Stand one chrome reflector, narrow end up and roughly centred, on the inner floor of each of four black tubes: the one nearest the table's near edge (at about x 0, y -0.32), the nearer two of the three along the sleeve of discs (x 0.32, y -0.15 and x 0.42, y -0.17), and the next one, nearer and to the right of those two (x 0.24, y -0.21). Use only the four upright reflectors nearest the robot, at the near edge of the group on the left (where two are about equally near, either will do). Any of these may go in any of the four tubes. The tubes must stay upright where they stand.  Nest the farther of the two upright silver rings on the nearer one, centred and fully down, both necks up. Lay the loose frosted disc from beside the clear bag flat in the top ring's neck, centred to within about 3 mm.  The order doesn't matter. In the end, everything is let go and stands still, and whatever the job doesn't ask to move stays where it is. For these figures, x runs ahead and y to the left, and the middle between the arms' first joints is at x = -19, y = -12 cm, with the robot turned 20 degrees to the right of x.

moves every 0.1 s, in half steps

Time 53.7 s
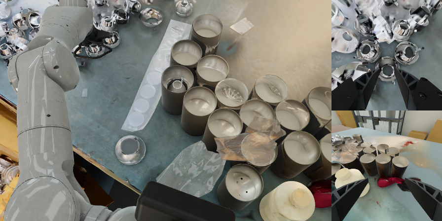C564 R621689276499558581600500502089e569657165 L433740430499595531600500503044e437642339

L503504503
L503504501
hold
hold
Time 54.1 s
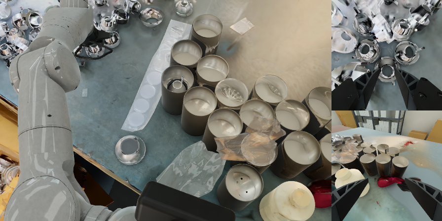C564 R621689276499558581600500502089e569657165 L433741430499595531600500503044e437643339

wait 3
L501500502500500500495
L500500500500500500495
L500500500500500500490
L501498502500500500490
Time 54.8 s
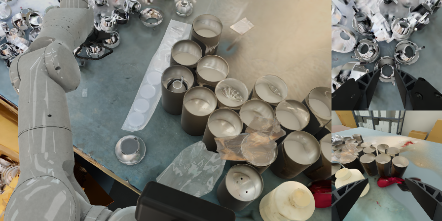C564 R621689276499558581600500502089e569657165 L433741430499595531600500503039e437643339

L499496503500500500490
L500500500500500500495
L500502500500500500495
L499488498500500500495
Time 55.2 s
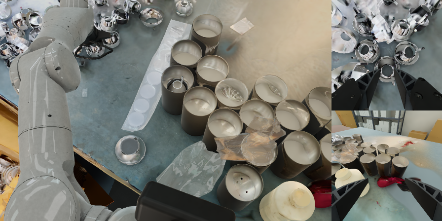C564 R621689276499558581600500502089e569657165 L433741430499595531600500503038e437642339

L501476497500500500505
L501466502
L501464502
L500466500
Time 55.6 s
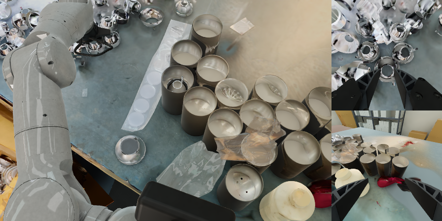C564 R621689276499558581600500502089e569657165 L434736430499595531600500503038e436637339

L500466500
L497470499
L497470499
L499468498
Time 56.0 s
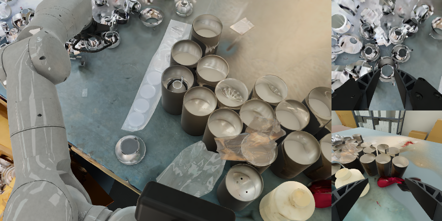C564 R621689276499558581600500502089e569657165 L434730429499595531600500503038e435632338

L500466500
L500466500
L499466498
L499466498
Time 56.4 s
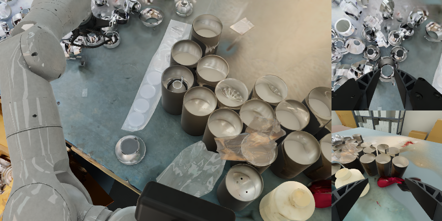C564 R621689276499558581600500502089e569657165 L435724429499595531600500503038e434628337

L500470500
L500482500
L497494499e489500497
Le489502497
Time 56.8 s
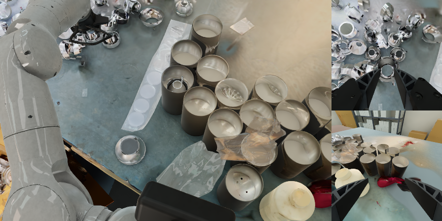C564 R621689276499558581600500502089e569657165 L435721429499595531600500503038e433626336

hold
hold
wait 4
L530490501500508500500e511492501
L609464499501524496500e536470501
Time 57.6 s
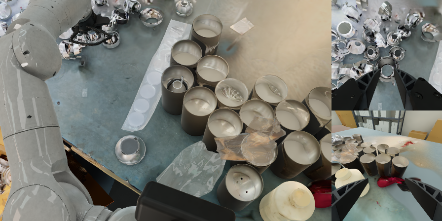C564 R621689276499558581600500502089e569657165 L439720428501595530600499499038e435624336

L703428490501546491500e566440496
L760400465502562493500e592416485
L767390429501568497500e603402469
L738396396499566504500e604402452
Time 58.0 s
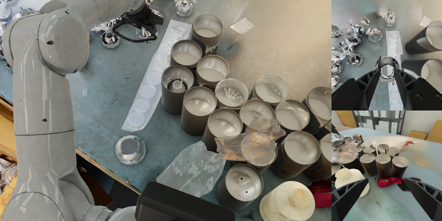C564 R621689276499558581600500502089e569657165 L488704417517595525591495458038e451610332

L682414387499558511500e595412442
L623438400500544513500e576430442
L563464436501526510500e546456460
L524482476501510504500e519480481
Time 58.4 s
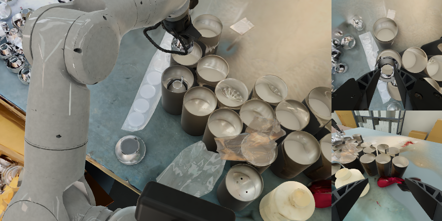C564 R621689276499558581600500502089e569657165 L511694400517597519577499436038e464598324

L503492497
L501496502
L503496501
L503496501
L503496501
